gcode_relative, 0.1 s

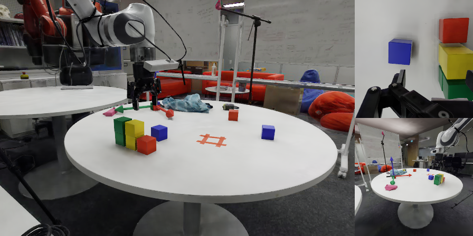R 592 -29 141, 3 -1 -100, -100 7 -3, 89. Camera 26 -580 333, 78 56 -28, 59 -81 1

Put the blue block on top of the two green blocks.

G91 G1 X12.0 Y-1.3 Z-13.3 A0.1 B0.0 C-0.9 S88.6
